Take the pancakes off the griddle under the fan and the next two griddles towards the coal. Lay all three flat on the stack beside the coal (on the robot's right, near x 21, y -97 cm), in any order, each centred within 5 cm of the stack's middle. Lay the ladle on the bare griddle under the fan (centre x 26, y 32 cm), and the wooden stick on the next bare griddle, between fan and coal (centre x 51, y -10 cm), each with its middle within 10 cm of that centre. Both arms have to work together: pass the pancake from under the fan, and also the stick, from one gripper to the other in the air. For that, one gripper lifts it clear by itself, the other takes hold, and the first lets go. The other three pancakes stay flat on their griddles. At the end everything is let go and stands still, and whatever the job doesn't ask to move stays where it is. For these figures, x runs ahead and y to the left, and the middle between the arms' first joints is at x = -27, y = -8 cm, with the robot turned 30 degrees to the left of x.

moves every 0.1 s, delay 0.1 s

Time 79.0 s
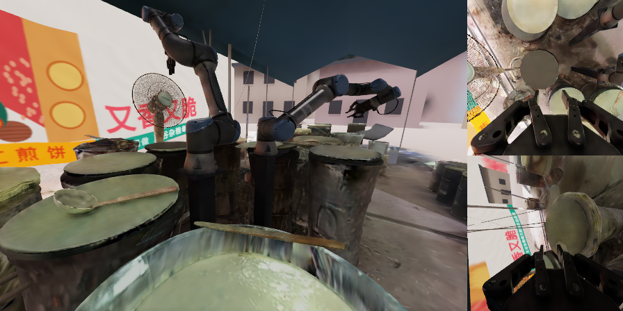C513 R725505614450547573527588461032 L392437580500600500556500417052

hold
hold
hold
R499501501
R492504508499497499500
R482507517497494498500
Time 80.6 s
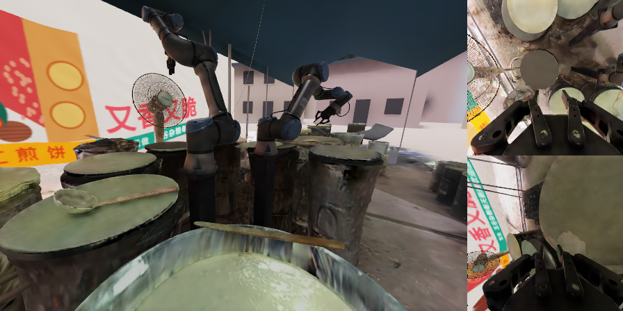C513 R672526644442575530563565459032 L392437580500600500556500417052

R414533507491483484500
R417532500492483483500
R421531492494483482500
R427530486495484482500
R434529480496485482500
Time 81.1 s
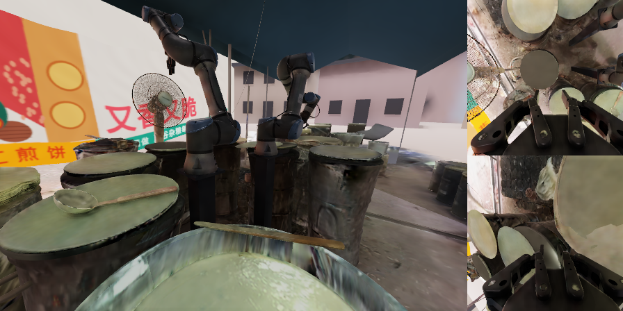C513 R634541645460591505588540473032 L392437580500600500556500417052

R442527477498487483500
R449524474499488484500
R457522473501489485500
R464519473501490486500
R471516474502492488500
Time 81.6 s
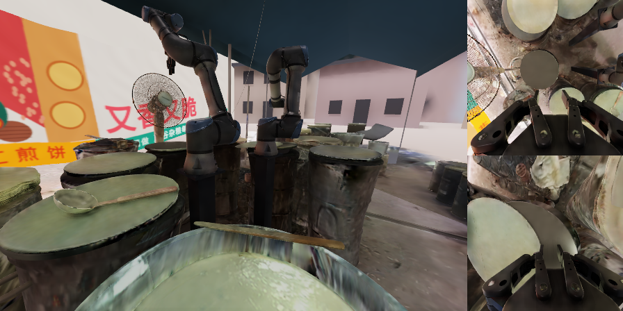C513 R608554632487599498599512493032 L392437580500600500556500417052

R477513477502493490500
R483511481502495492500
R489508486501496494500
R494504491501498496500
R497502496
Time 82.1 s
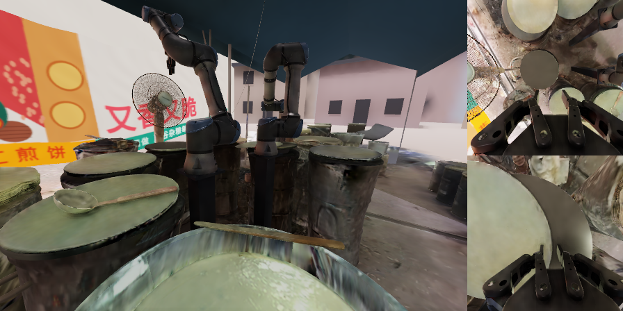C513 R601558624500600500600500501032 L392437580500600500556500417052

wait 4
R500501499
R501502499
R501502499
R502503499
R501502499
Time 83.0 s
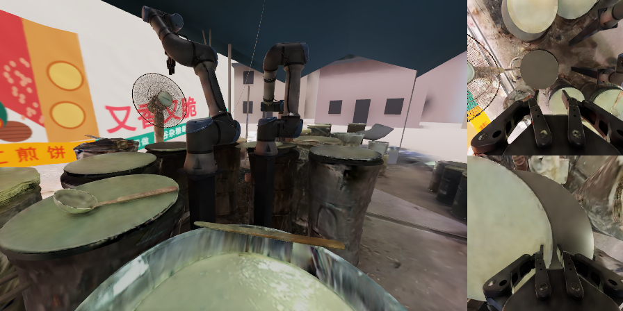C513 R601559624500600500600500501032 L392437580500600500556500417052

R502502499
R501501498
R502502498
R502502498
R502502499
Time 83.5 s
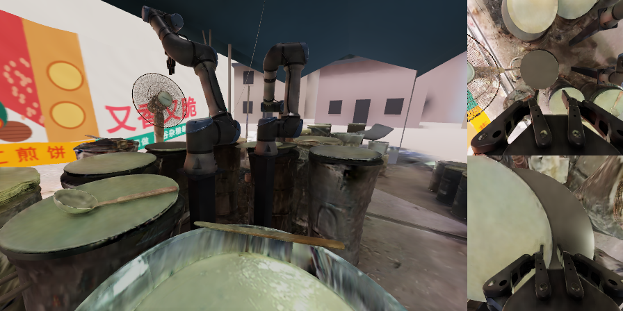C513 R601559623500600500600500501032 L392437580500600500556500417052

R501502499
hold
R500502500
hold
hold
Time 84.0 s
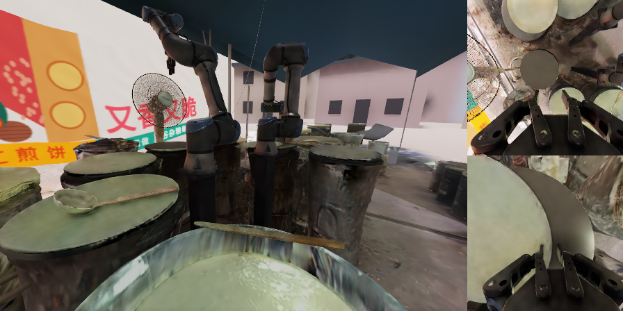C513 R601560623500600500600500501032 L392437580500600500556500417052

R500501500
R500502500
R500502500
R500502500
hold
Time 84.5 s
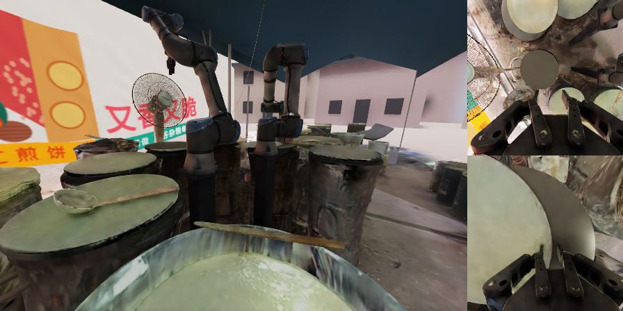C513 R601561623500600500600500501032 L392437580500600500556500417052

R500502500
hold
R500502500
hold
R500502499
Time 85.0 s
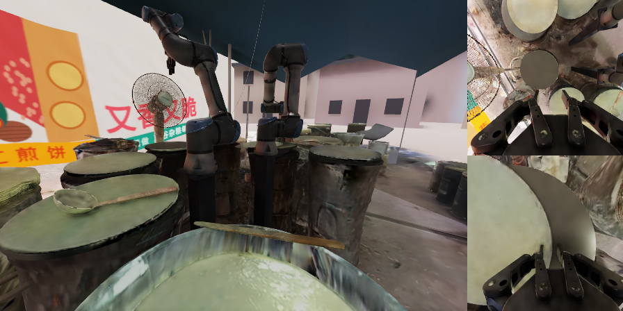C513 R601561623500600500600500501032 L392437580500600500556500417052

hold
R500502500
hold
R500502500
hold
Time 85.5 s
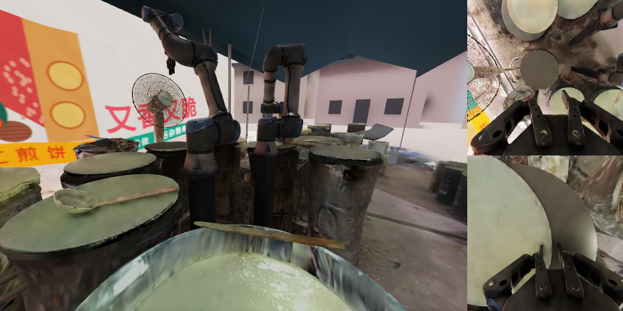C513 R601562623500600500600500501032 L392437580500600500556500417052

R500502500
hold
hold
R500501500
R500502500
R500502500
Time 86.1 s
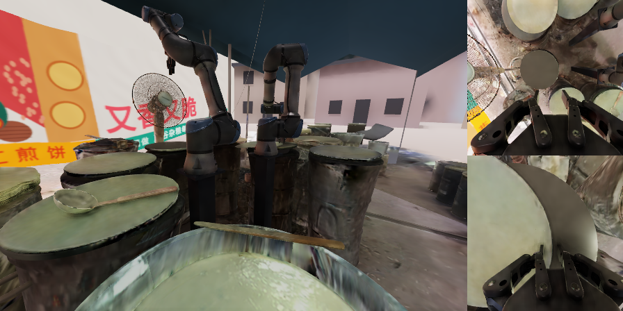C513 R601563623500600500600500501032 L392437580500600500556500417052

hold
R500501500
R500502500
R500502500
R500500500
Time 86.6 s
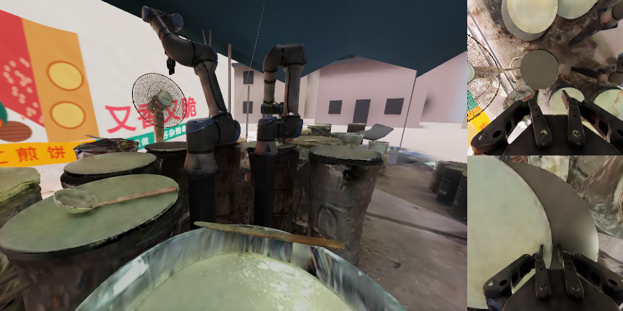C513 R601563623500600500600500501032 L392437580500600500556500417052

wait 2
R500498499
R500497499
R500497499
R500498501
R500498501500500500468
R500498501500500500468
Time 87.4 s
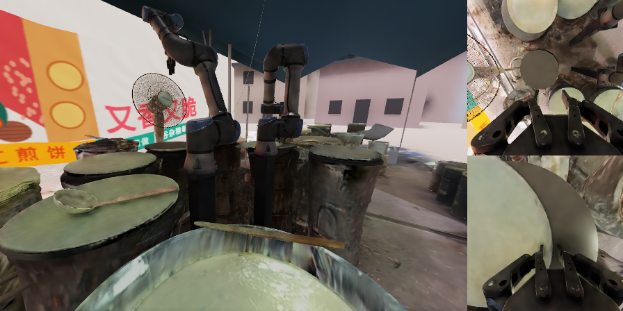C513 R601563623500600500600500501031 L392437580500600500556500417052

R500498500500500500470
R500499501500500500486
R500499501500500500489
R500500500500500500490
R500501499500500500490
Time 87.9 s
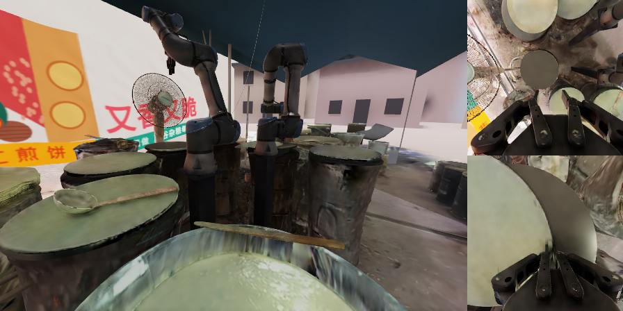C513 R601562623500600500600500501010 L392437580500600500556500417052

hold
R493478500
R486457500
R481440501
R481441500
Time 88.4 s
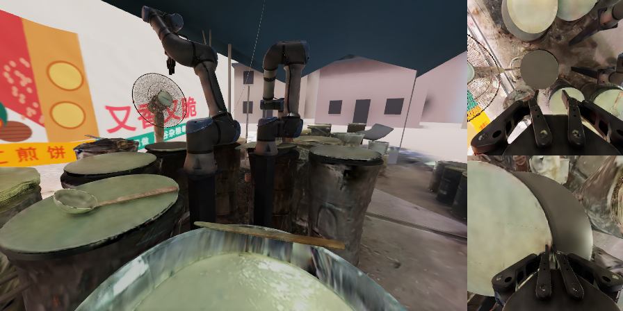C513 R598553623500600500600500501010 L392437580500600500556500417052

R481440500
R481440501
R481441501
R481441501
R482441500
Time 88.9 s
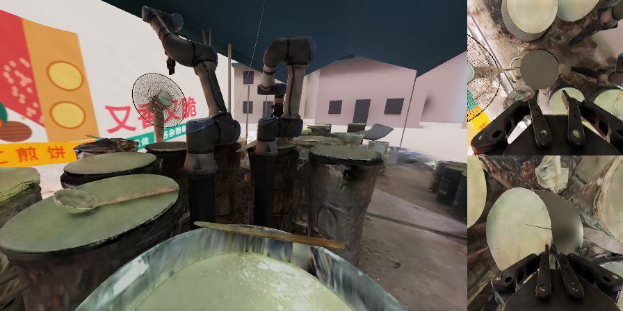C513 R589523622500600500600500501010 L392437580500600500556500417052

R482441500
R481441500
R481441500
R481441500
R481441500
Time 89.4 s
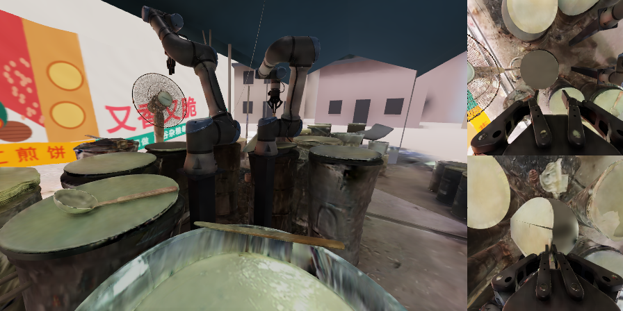C513 R581498622500600500600500501010 L392437580500600500556500417052

R481441500
R481441500
R481441500
R481441500
R481442500
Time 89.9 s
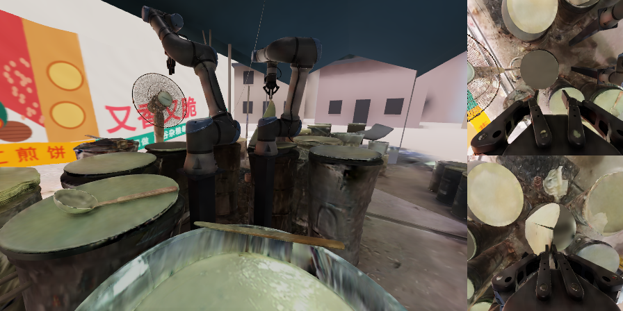C513 R571468622500600500600500501010 L392437580500600500556500417052

R481442500
R488464501
R495485501
hold
hold
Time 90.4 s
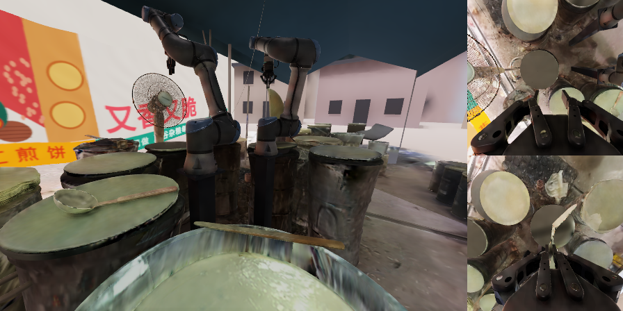C513 R567453622500600500600500501010 L392437580500600500556500417052

hold
R501498504
R502493514500501500490
R504487528500503500490
R507483543500505500490
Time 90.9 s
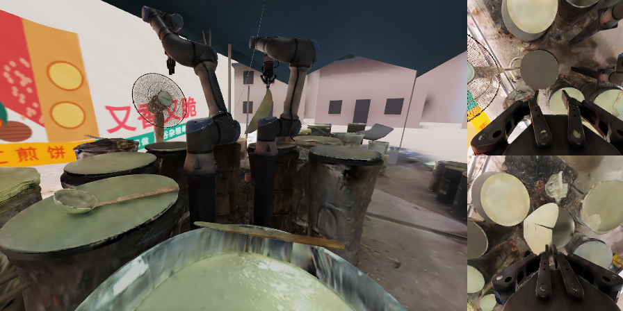C513 R567452625500600500600500500010 L392437580500600500556500417052

R511481556500506500490
R516483567500507500490
R521487574500507500490
R526493578500508500490
R531500579499508500490
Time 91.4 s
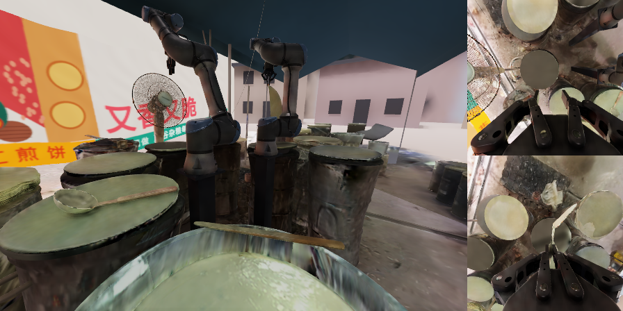C513 R575444658500600501599500489010 L392437580500600500556500417052

R536508577499508500490
R539516571499508500490
R539521563500507501490
R537523553500507501490
R533522542500505500490
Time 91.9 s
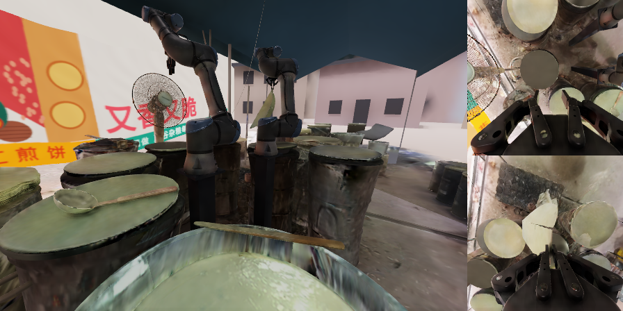C513 R592450689500600500597500477010 L392437580500600500556500417052

R526519530499504500490
R517513518
R507507507
R501502501
R500501500
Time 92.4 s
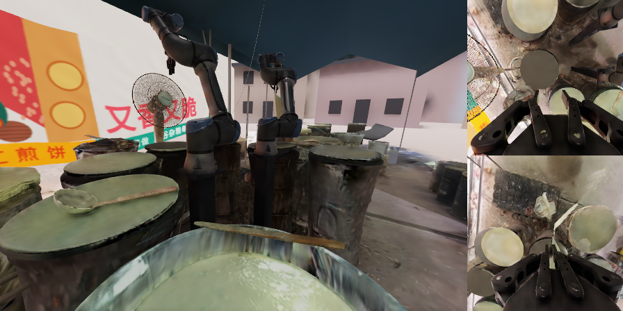C513 R599455698500600499596500474010 L392437580500600500556500417052

hold
hold
R507504501500502500490
R528517503500505500490
R559536504500509500490
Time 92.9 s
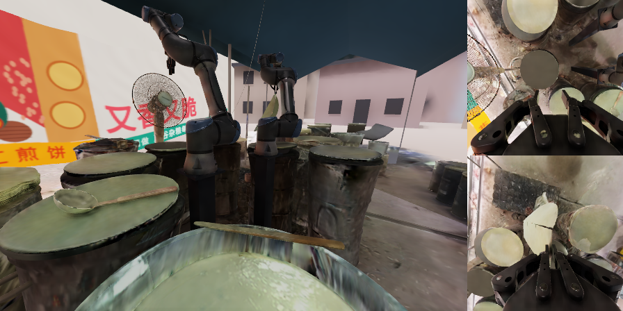C513 R600456698500600500596500472010 L392437580500600500556500417052

R590557500500512500490
R615574490500515500490
R634588473500518500490
R589560477500512500490
R593566463500513500490
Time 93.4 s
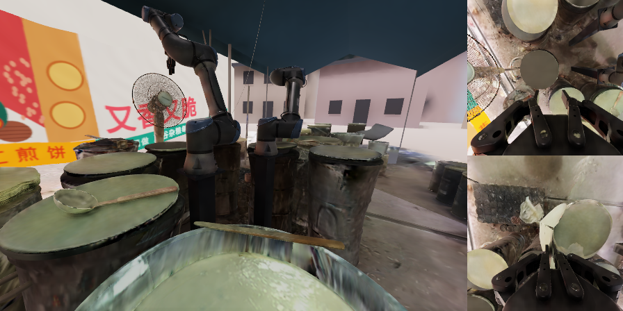C513 R646485693500600500588500452010 L392437580500600500556500417052

R606580443500515500490
R593569447499514500490
R584569436499513500490
R587578418500515500490
R575568425500513500490
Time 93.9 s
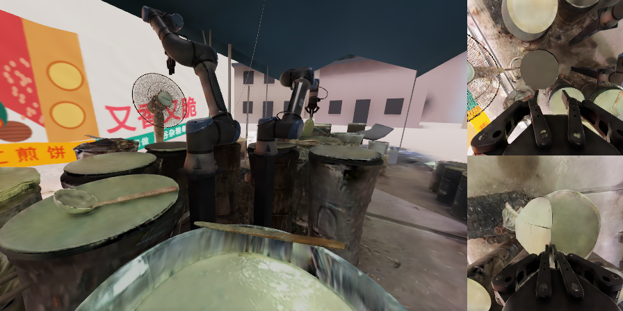C513 R692521665500600500574500432009 L392437580500600500556500417052

R559560424500512500490
R553562417500512500491
R545553426500511500491
R530542439500509500491
R523536446500507500491
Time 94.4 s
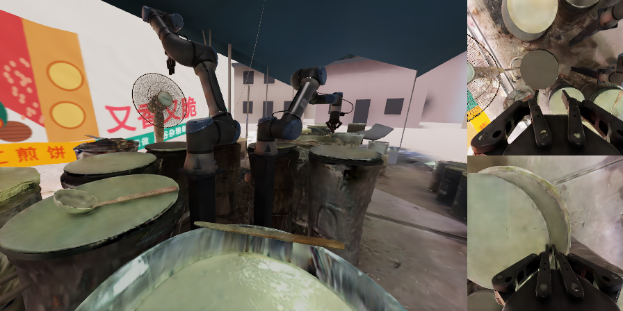C513 R713543635500600500562500421009 L392437580500600500556500417052

R522536445499507500491
R508516477
R502505494
R500502499
hold
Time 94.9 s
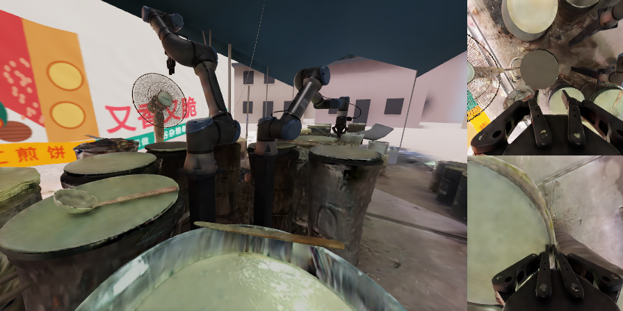C513 R719552620500600500557500418009 L392437580500600500556500417052

hold
hold
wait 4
R500500500500500500523
R500499500500500500523
R500499500500500500523
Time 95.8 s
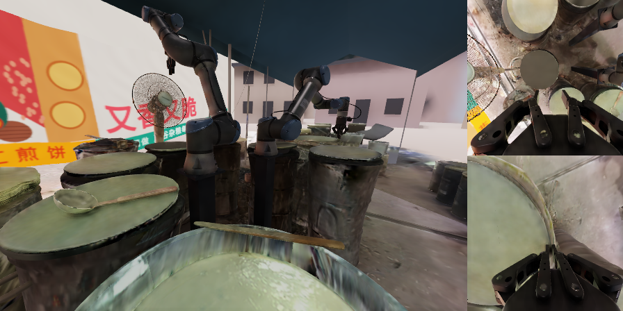C513 R719553620500600500557500418014 L392437580500600500556500417052

R500499500500500500512
R500476500
R500452500
R501433501
R501432501
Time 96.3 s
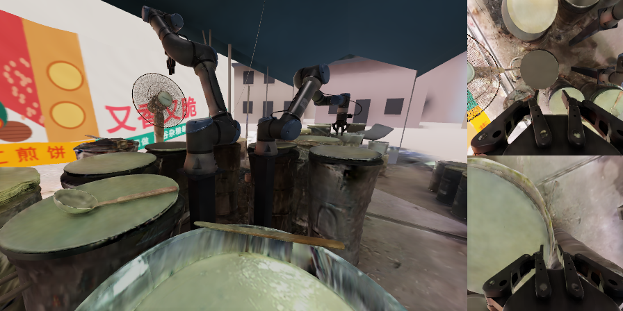C513 R719543620500600499557499418032 L392437580500600500556500417052

R501457501
R500480500
R500498500
R500498500
R500497500
R500497500
R500497501
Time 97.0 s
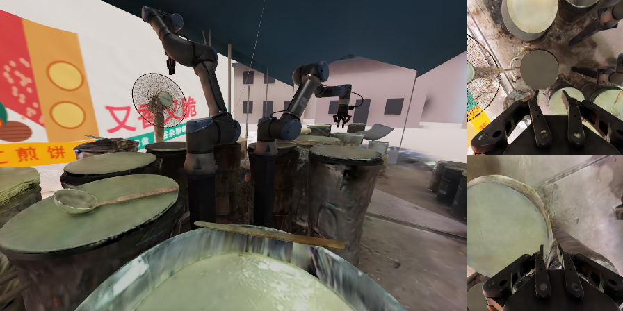C513 R719530620500600499557499418032 L392437580500600500556500417052

hold
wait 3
R497501506500498500500
R488503524500493500500
R474506551500486500500
R457511578500478501500
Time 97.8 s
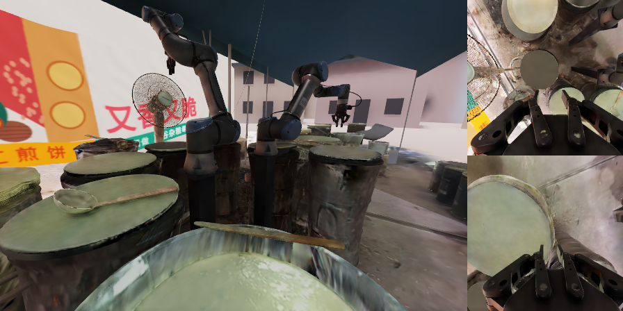C513 R715529628501600500563499422032 L392437580500600500556500417052

R439516599500471501500
R419519614500464501500
R397521623500460500500
R429516579500473500500
R415517580500471500500
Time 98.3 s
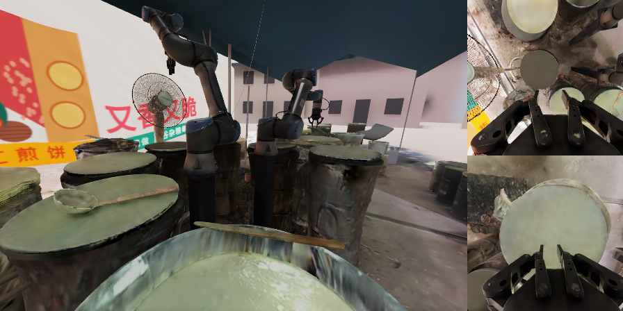C513 R683535672500600500592500460032 L392437580500600500556500417052

R388521589499464500500
R400518577499469500500
R392517568500468500500
R366520570500462500500
R379519560500467500500
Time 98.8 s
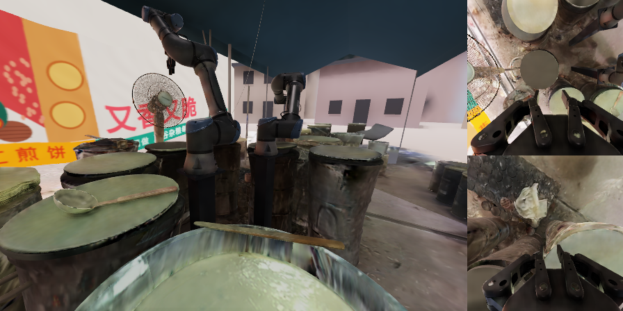C513 R629543710500600501599500517032 L392437580500600500556500417052

R377519546499468500500
R356520541499463500500
R373517535499468500500
R378518521500470500500
R363519513500466500500
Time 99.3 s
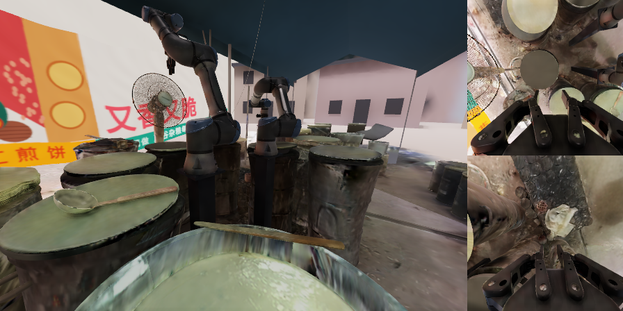C513 R578549727500600500581500559032 L392437580500600500556500417052

R380517509500470500500
R393516499499474500500
R388516492500473500500
R358519485500466500500
R388517480500472500500
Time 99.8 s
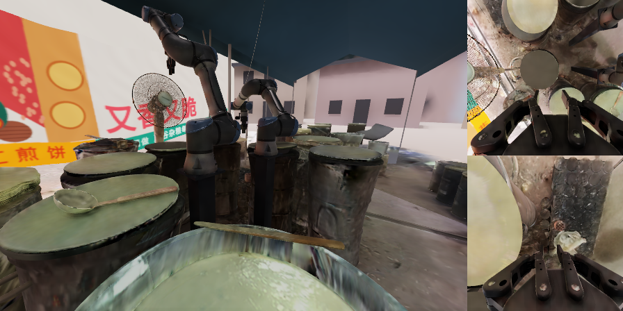C513 R520555728500600500543500590032 L392437580500600500556500417052

R418514481499480500500
R451510487499488500500
R479507494499495500500
R495504498
R499503499
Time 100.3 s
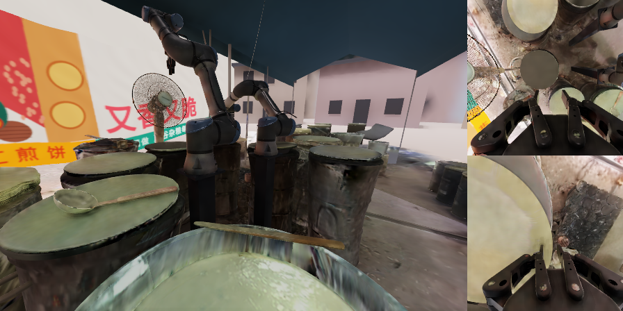C513 R492559722500600500520500598032 L392437580500600500556500417052

R500503499
R500504499
R500504499
R500503499
R500502499
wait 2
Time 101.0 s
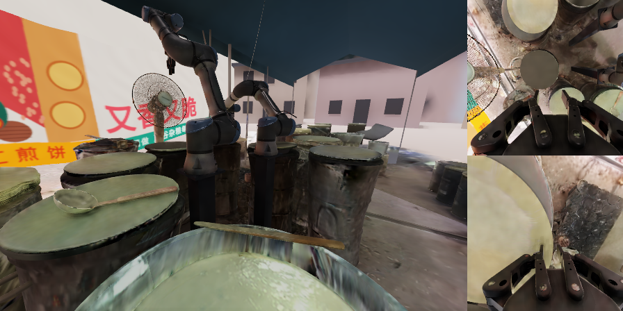C513 R492560721500600500520500598032 L392437580500600500556500417052

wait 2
R499500500
R498501501500498500500
R498501501
R498500501
R498500501500499500500
R498500501
R497500501500498500500
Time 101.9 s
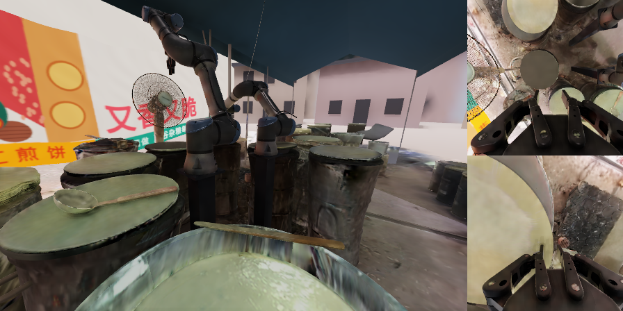C513 R491560722500600500518500598032 L392437580500600500556500417052

R497500501
R498500501
R498500501500499500500
R498500501500498500500
R498500501
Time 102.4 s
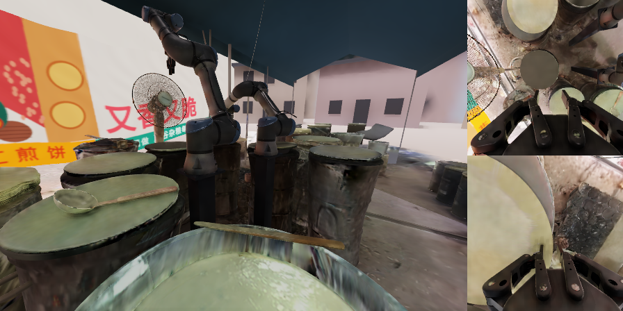C513 R490561722500600500516500599032 L392437580500600500556500417052

R498500501500498500500
R498500501
R498500501
R498500501500499500500
R497500501500498500500
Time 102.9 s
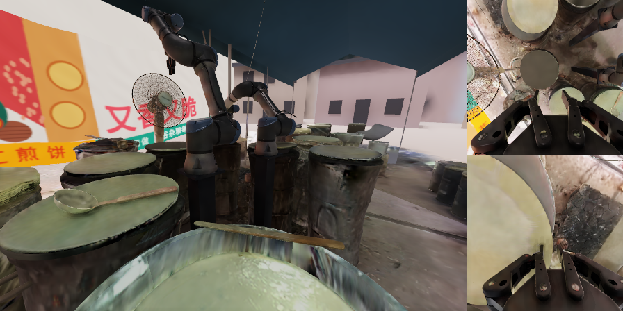C513 R489561722500600500514500599032 L392437580500600500556500417052

R498500501
R498500501
R498500501500499500500
R498500501
R498500500500498500500
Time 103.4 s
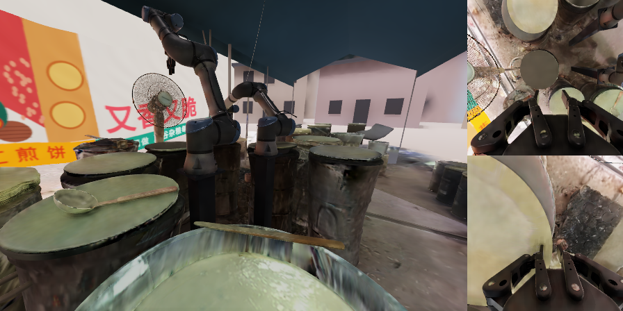C513 R488561723500600500511500599032 L392437580500600500556500417052

R498500501
R498500501500498500500
hold
R499500500
R500501500
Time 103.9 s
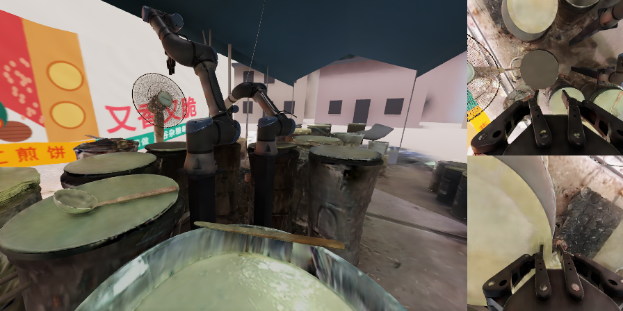C513 R487562723500600499509501600032 L392437580500600500556500417052

R500502500
hold
R500502500
R500502500
R500503500
R500502500
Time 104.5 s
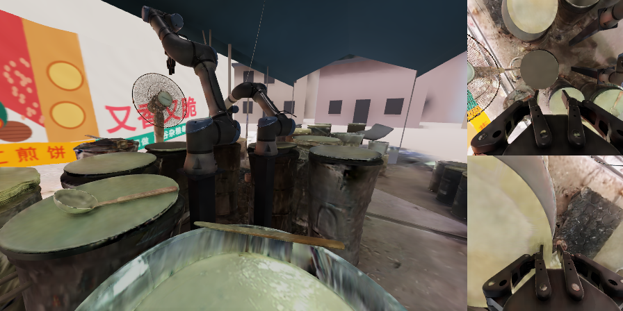C513 R487562723500600500509500600032 L392437580500600500556500417052

R500502500
R500502500
R500503500
R500502500
R500502500
